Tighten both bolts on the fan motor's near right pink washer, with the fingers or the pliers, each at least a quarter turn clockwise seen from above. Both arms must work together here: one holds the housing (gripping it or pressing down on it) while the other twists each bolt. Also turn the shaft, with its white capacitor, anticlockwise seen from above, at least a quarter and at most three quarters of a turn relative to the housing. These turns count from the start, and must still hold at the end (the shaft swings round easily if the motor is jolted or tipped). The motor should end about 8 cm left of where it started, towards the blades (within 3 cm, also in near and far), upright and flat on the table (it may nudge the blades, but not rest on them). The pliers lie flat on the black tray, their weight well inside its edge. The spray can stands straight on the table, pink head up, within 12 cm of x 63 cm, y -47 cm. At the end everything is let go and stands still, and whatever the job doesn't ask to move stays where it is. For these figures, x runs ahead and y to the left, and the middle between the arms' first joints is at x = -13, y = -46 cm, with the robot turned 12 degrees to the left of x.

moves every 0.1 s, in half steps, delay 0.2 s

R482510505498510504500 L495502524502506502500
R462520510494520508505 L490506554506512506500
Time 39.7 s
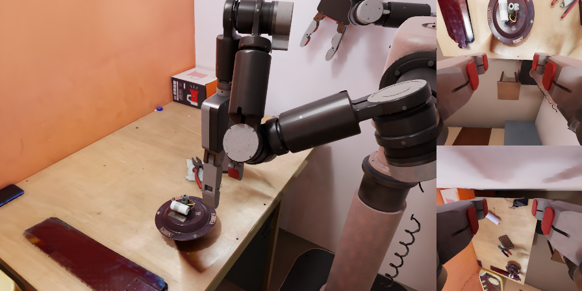C532 R607600598475595518578531446103e626555551 L506635408499600500554500584103e514582379

R442532511491528512500 L488510583510522508500e498492506
R431538513491534516500 L483512603512528509500e498492510
R427542513491536516500 L477512611515530511500
R425542513489538517500 L480514623515532511500
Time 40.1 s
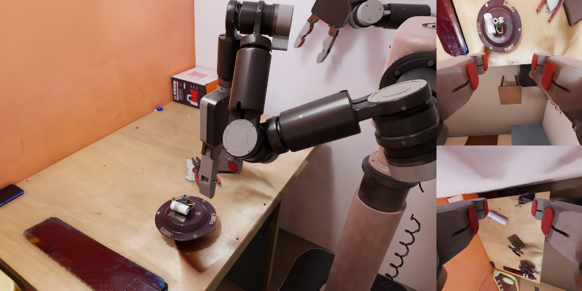C532 R596605600470594519562534429106e625558548 L503637423495600506566499575106e515581382

R425542513489538517500 L480514625515532511500
R425542513489538517500 L480514625515534511500
R456526506492520508500e498532506 L487508571508518506500e509508526
R458528504494520508500e498538506 L487508571508516506500
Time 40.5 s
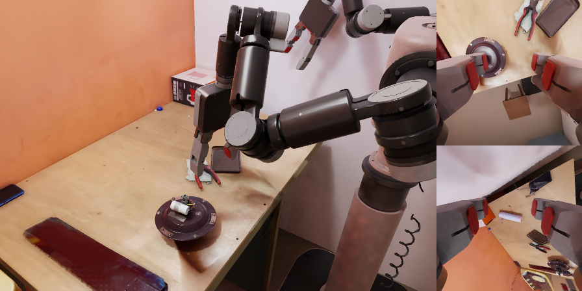C532 R579614603464591521533533412106e624565543 L498640450490598519584498554106e516581389

R470520509496518508500e498532502 L491504558508514506500e507506516
R458530502494520510500 L489508575510518506500
R466520508496516508500e500524500 L491506556508514504500e505502514
R488510499e501518512 L499502520e502502506
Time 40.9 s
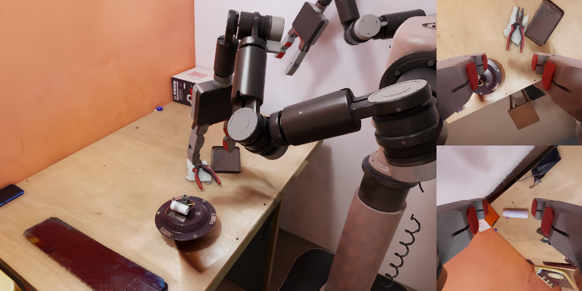C532 R572617606461589524518533407106e623570543 L496641462489596525590499544106e517582393

Re503512516 L500498506e500502500
Re503512514 L500498506e500502500
R468524501496518508500 L492516548506508504500
R468524501496518508500e502530496 L492518548506508504500e507508516
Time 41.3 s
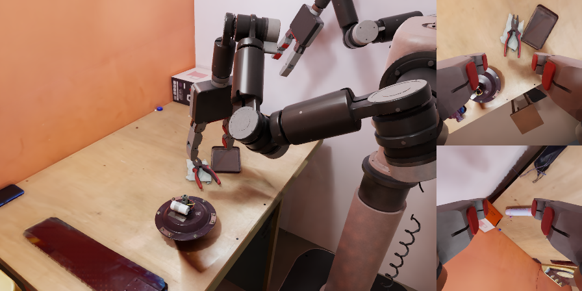C532 R570619605461589524513532406106e623574544 L495642466489596527591499541106e518582394

R490512492e503520514 L501508516e504504508
R468522503496516508500 L492518546504508504500
R468522499494516508500e504528500 L492518546504508504500e507502516
R490512492e505520514 L501506516e502500506
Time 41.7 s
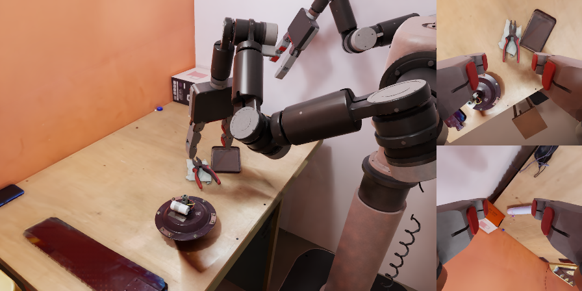C532 R564624605459587526502529404106e624578544 L494646474488595530593500536106e519583396

Re505514520 Le500500502
R470526495496516510500 L496526534502504500500
R470530493496516508500e506538492 L496528534e509508514
R459542482494518510500 L496538540502504502500
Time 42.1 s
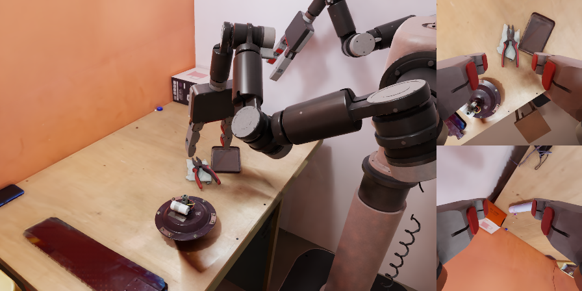C532 R561626606457586528493528404106e624582544 L492648478488594531594500535106e520584398

R470528493496516508500e508534496 L495526532e509508514
R491518488e507522514 L503512512e504502506
R471532487496516508500 L495532528
R469530485496516510500e510538490 L495530528e509506516
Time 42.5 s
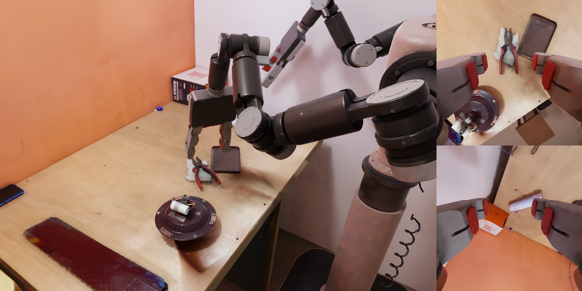C532 R555631604456584531481525405106e626590542 L492655483488594531595501533106e522585401

R489518482e509526512 L502512510e504502508
R471534487496514508500 L497532528
R471534485496514508500e512534491 L495532528e511504518
R491520482e511522512 L502512510e504502508
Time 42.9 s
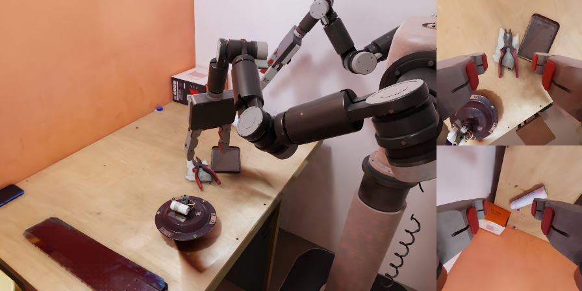C532 R549637602454582533470521407106e628596541 L491661488488594531594501533106e523586403

R475536479496514510500 L499518518
R475536479496514510500e516538491 L497518518e507500512
R468554461494516510500 L499526522
R450568460495526516500 L499518518
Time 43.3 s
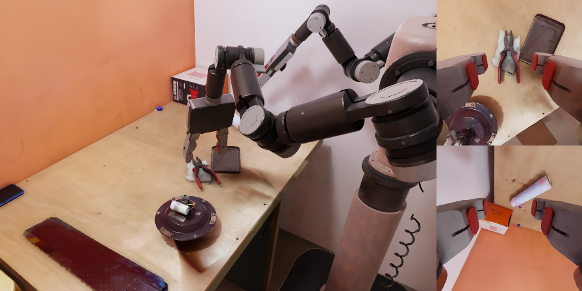C532 R544643599452580537460517410106e630603538 L490665490488594531594501533106e524586405

R470556459494514508500e520536491 L500506508e504498508
R470556461494514510500e522534501 L500498504
R454568460495524516500 L500498504
R474556461496514508500e516522493 L500498504e502500502
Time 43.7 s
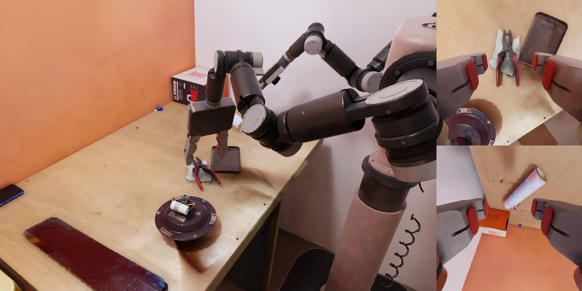C532 R536650595449575542446510416106e634609535 L491667491489594531594501533106e525587406

R474552461496514508500 L500498504
R468556465495520512500
R472560459494516508500
R487536477496508504500e503504516
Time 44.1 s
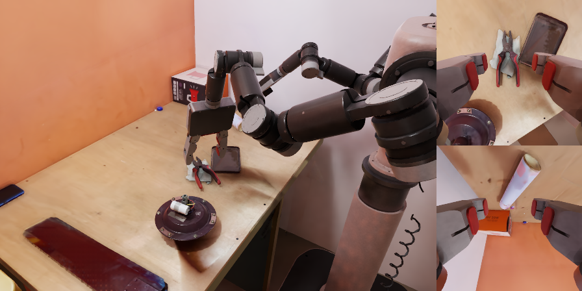C532 R529664587450572548433502426106e636612534 L490667492488594531594501533106e525587406

R499516486e503506522
R504508496
R502508492
R502508492
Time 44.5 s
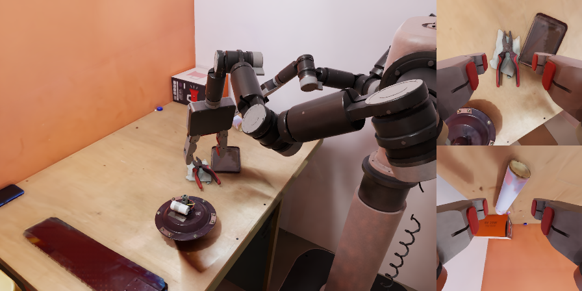C532 R528666586450572548431501427106e636613534 L490667492488594531594501533106e525587407

R502510492
R502506494
R502504496
hold
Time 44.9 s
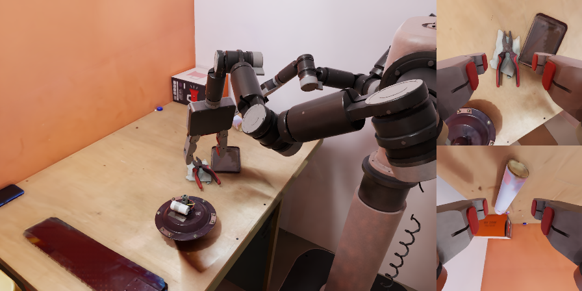C532 R527666585449572548431500427106e636613534 L490667492488594531594501533106e525587407

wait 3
R492518510 L494520504500496500479
R487534523 L488538509500494500479
R487540529 L488546509500496498506
R485538529e498494546 L488548511500496498500
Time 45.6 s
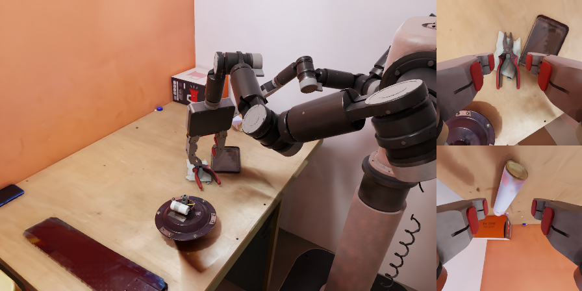C532 R525671587449572548431500427106e636612537 L489671493488594532594500535086e526587408

R489532527e496492548 L492542510
R491524530 L496532510
R487524525 L498524508
R487524525 L498520506
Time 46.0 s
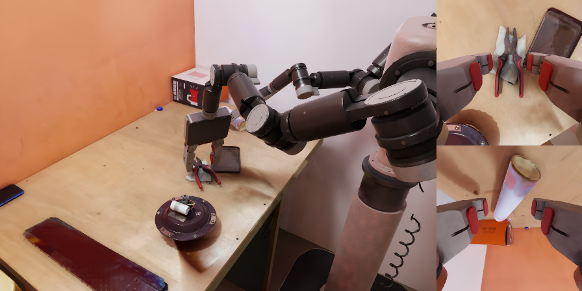C532 R523678593449572548432500427106e635610543 L487680495488594531593500537085e528588410

R489522527 L494512500500500500489
R491522524e491480526 L490502496500500500489
R495514514502500500460e495488522 L492502496500500502496
R498502510502500500460 L494504498500500500493
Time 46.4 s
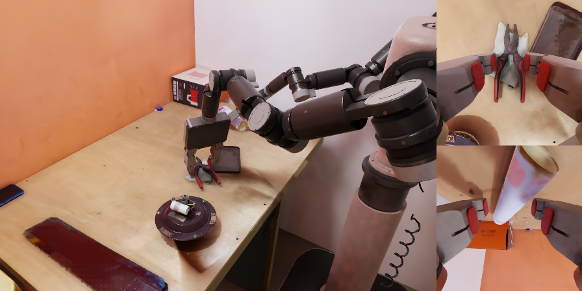C532 R520682597449572548431500427083e633607546 L486682496488594531593500537069e529587411

R500500502500498500484 L496508498500500500496
R500500500500500500492 L498508500500500500495
L502510500500500500489
R500500500500500500519 L500508500500500500486
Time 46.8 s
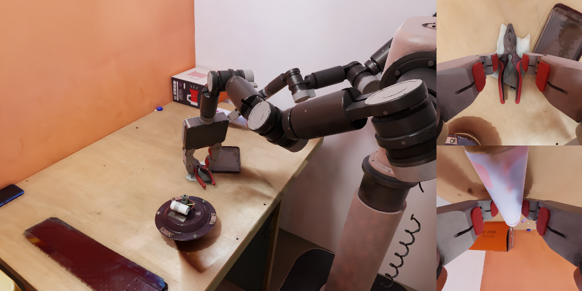C532 R520683598449572548432500427034e633606548 L485682496487594532593500537063e529587411

L500510498500500500488
R500502500500500500505e499494514 L500510498500500500492
R517500487494498492507e499492516 L502508500500500500496
R535500474487496483506 L500504500
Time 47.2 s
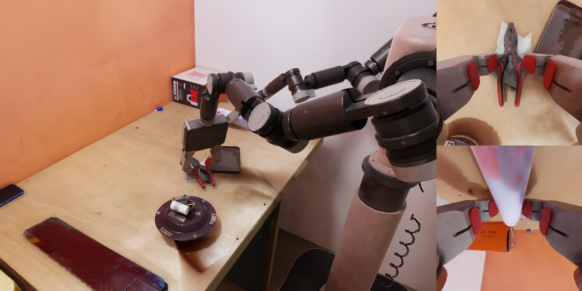C532 R520683597449572548431500427044e633606549 L485684496487594532593500537032e529588411

R548498454479496479500
R557498443475496475500
R563498439475496473500 L502476498
R567496435475496473500 L504452496
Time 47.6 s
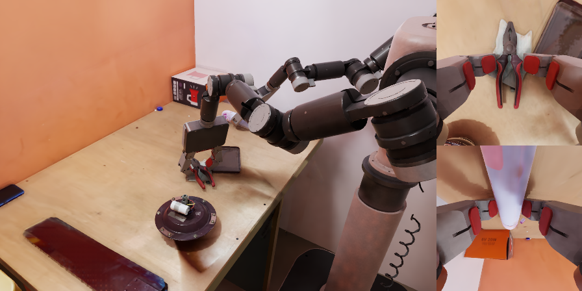C532 R533684588463587534434501425045e631602551 L486685495488594531593500537028e529588411

R569496435477494475500 L506438500500502500500
R569496437479494475500e489468513 L508432504
R571498437481494477505e491472512 L530450533504512504500
R573496441483494477500 L549470558508522506500
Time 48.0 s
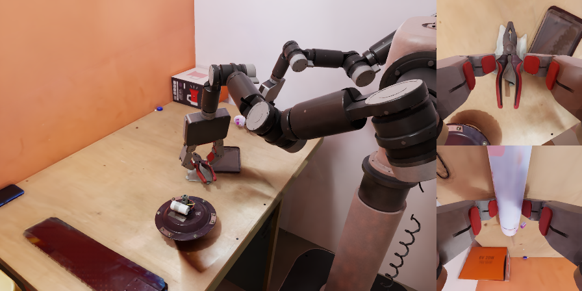C532 R546684575478596518437500422045e628596551 L487674495488594531593500536028e528586411

R573498439483494477500 L561492571508526506500
R571498437483496477500 L566504579508528506500
R571498437483496479500 L570508581508528506500
R573498439485494479500 L568506579508528506500
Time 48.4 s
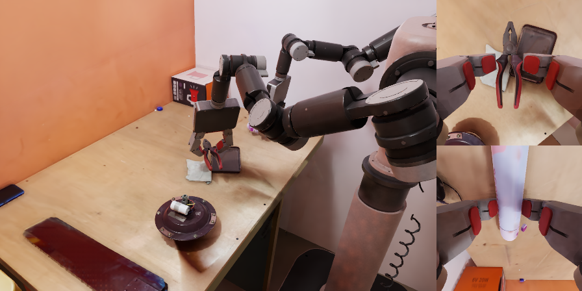C532 R562683563494600505441500420045e627592551 L499671509490592539598502518028e531586414

R571500441485494479500 L555506564506524506500
R569500443487494479500 L544506548506518504500
R556498455489496484500 L523502525504508502500
R544500464491498488500e500500508 L506500506
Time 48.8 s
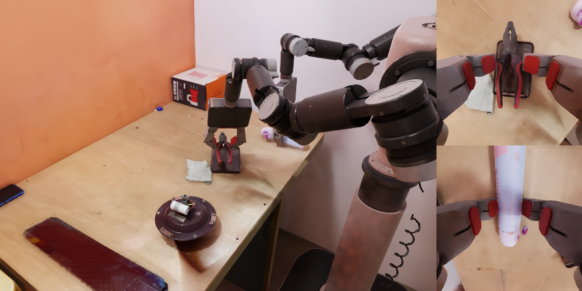C532 R578683548511599493445500417045e626590550 L511672523494589545600506501028e536585420

R523500483496498492500e500496510
R508500502
R502498504
hold
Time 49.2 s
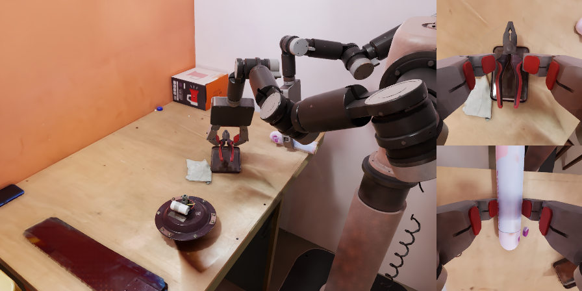C532 R583684545516598489446500416045e626590550 L511672524494589545600506501028e537586420

hold
hold
hold
hold
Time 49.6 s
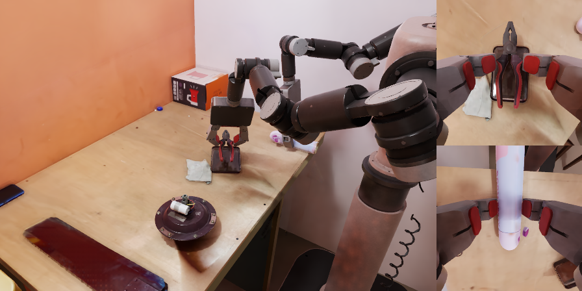C532 R583684544516598489446500416045e626590550 L511672524494589545600506501028e537586420

R486482509504500508500 L500518498500506500500
R475466515509500514500 L502536494502512500500
R453462526513502517500 L502540492502510500500
R437464533515504519500 L502538492502508500500
R422462542519504525500 L500534496
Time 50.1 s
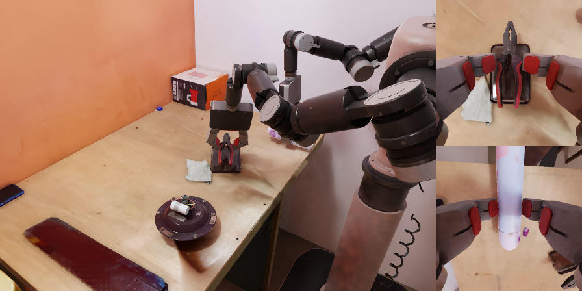C532 R576677549507600496445501417045e627592550 L511679523497588547600506494028e536588419

R414460546521504527500e499492514 L500530498
R410458548519504527500e499486516 L502514498498500500523
R412458552521506527500 L502500500498500500523
R410458550521506527500 L500492502500500500527
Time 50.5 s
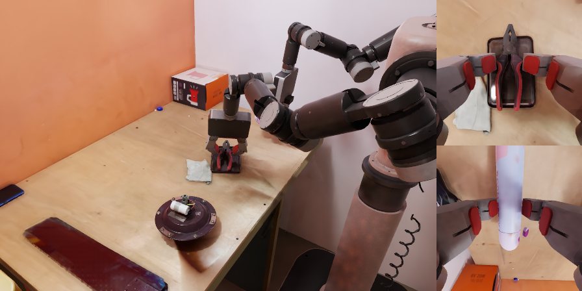C532 R558668559487598511441501419045e626591551 L511683522498588547600506493044e537590419

R412460546521504527500 L500492500500500500517
R412460548521504527500 L500494500500500500513
R412458548521506527500 L500496500500500500506
R418462546521506527500 L499474486
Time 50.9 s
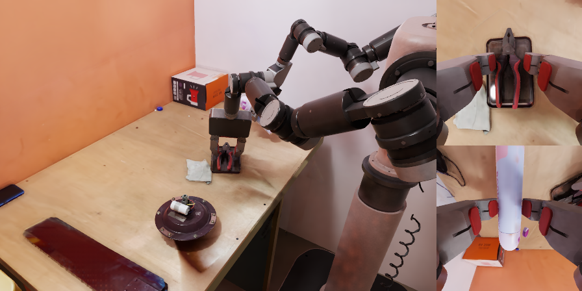C532 R540660568469592525438501421045e626590551 L512682523498588547599506492068e536590418

R420466542521502527500e504512502 L501454474
R438478535521500527500 L498440460500496500535
R453484528523500529500 L496428450500492498537
R469496517523496529500 L481440435498472494513
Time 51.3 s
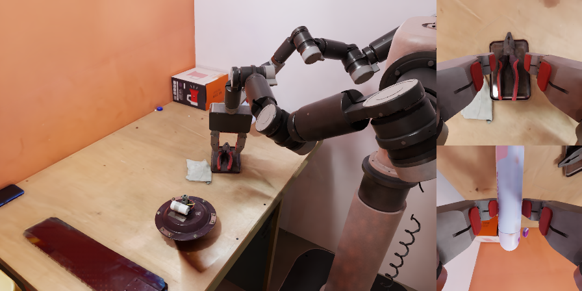C532 R523652577452578540436500423045e628594552 L512673518498588547600506494091e533592414

R478504511521494529500 L467456425495454488500e487522469
R490512506521494529500e563600485 L462468418495446486500e493520474
R498516502523492527500e573602475 L460470420495442484500
R506524498521492527500 L458474416493442484500
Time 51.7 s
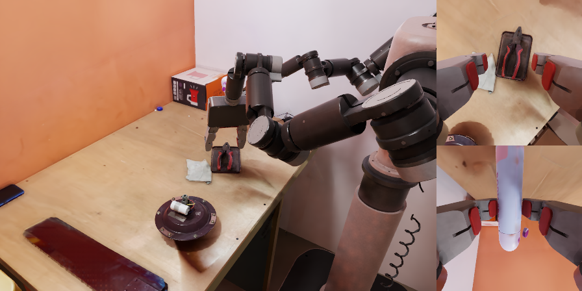C532 R517651581435556551438499421045e637609554 L507662503491590542597499523106e529594407

R506520498521492527500 L460472418493440486500
R506518500521494521500e558548491 L460472420493440486500
R504516502519494517500e547538482 L460470420495442484500
R504512500508498510500 L458470418495440484500
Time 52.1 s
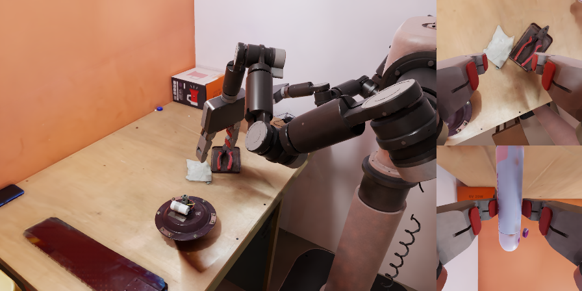C532 R517653581423534554443500418045e649623552 L499657484485594531576491564106e527594404

R504508502 L458470418493440484500
L460472418493442484500
Re513514471 L458470420493440486500
Re516518465 L458470420493440486500
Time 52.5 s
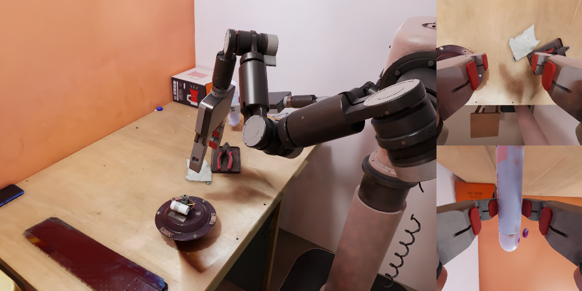C532 R518655581421529554444501417045e654627549 L489650464484597518534488593106e525588404

R502504498 L458470418495440484500
L458472416495440484500
L460474416495440486500
Re515512467 L460486410495440488500
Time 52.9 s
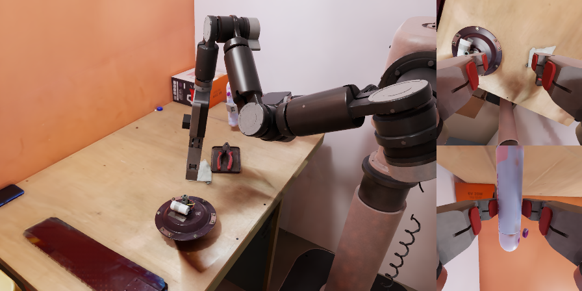C532 R518655580421529554443500418045e655629545 L481645449489599509494491599106e522581402

Re515512467 L460496404495438488500
L461510400497440488500
L463518400500442492500
L465526401498444494500
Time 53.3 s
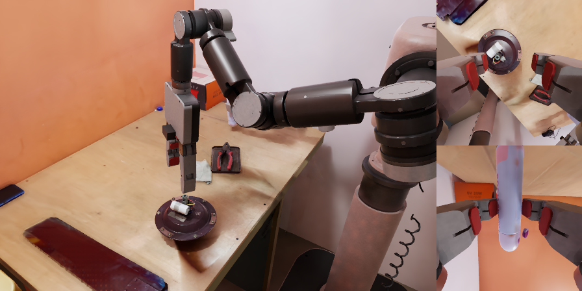C532 R518656580421529554443500418045e656629543 L473644429495600502450496587106e519575396

L468530405498448494500
L475524425500460496500
L481518443500468496500
Re505504488 L493510470500484498500
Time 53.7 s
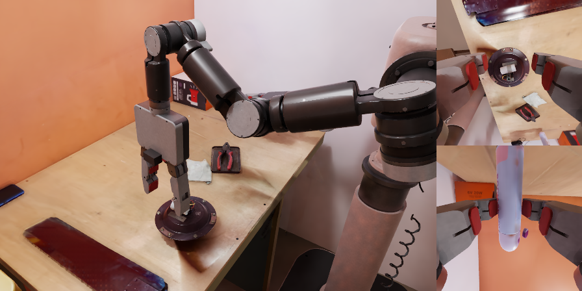C532 R518655580421529554443501418045e656630542 L466650408499600500420499560106e516575388

Re506504490 L500502492e495500488
Le498496490
hold
hold
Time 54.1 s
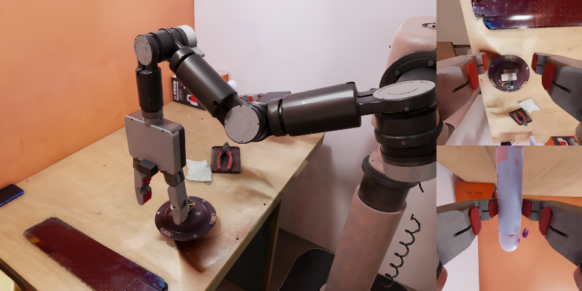C532 R518655580421529554443501418045e657630541 L465651406500600500418500557106e515575385

hold
hold
hold
hold
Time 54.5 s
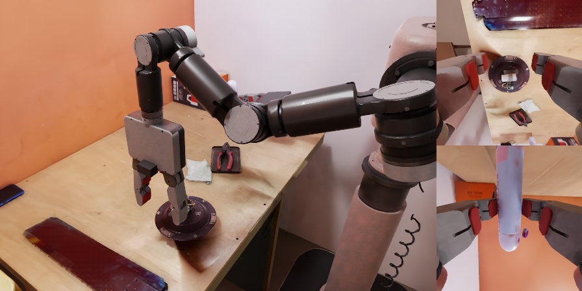C532 R518655580421529554443501418045e657630541 L465651406499600500418500557106e515576385

R500516500502500508500 L498520498
R500532500505500516500 L496542496
R502536500507498512500 L496562494
R502528500506498508500 L496574492
R500516500 L498576492498500498500
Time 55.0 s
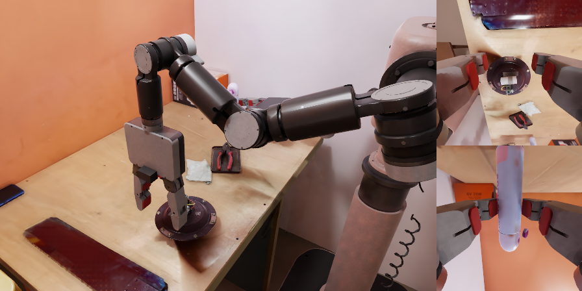C532 R518661580419520555444497417045e657630543 L464660406499600500418499557106e515581384

R500514500 L500572494e504526490
R500512500 L500568496
R500510500e498500490 L500566494
R500506500500500500540e499502488 L506548502
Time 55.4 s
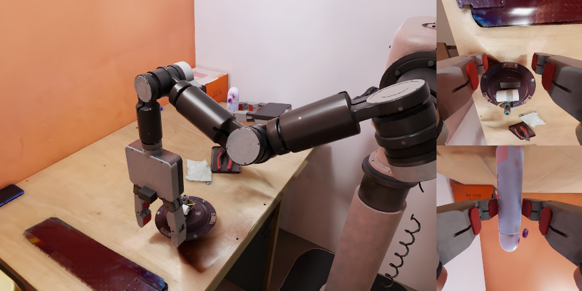C532 R518663580418519555444498417045e657630544 L463673405500600500418500557106e517587382

R500504502500502500540 L510532510
R500502500500500500531 L513516517502502498500
R500500500500500500518 L517504523504502496500
R500500500500500500507 L522500535508504496500
